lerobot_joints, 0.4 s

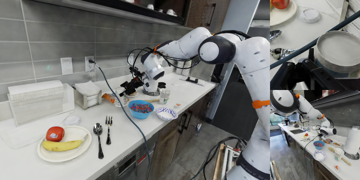R joints -5 38 -12 -93 82 113 55, 745 11 135, 40 79 -47, 88 -47 -3, 67. Camera 189 635 535, 52 -75 -40, -79 -60 11
{"j1.pos": -4.6, "j2.pos": 38.0, "j3.pos": -11.8, "j4.pos": -93.3, "j5.pos": 81.6, "j6.pos": 113.2, "j7.pos": 55.0, "grip.pos": 76}

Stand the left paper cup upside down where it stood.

{"j1.pos": -5.2, "j2.pos": 41.7, "j3.pos": -10.7, "j4.pos": -91.9, "j5.pos": 84.9, "j6.pos": 115.3, "j7.pos": 50.6, "grip.pos": 75}
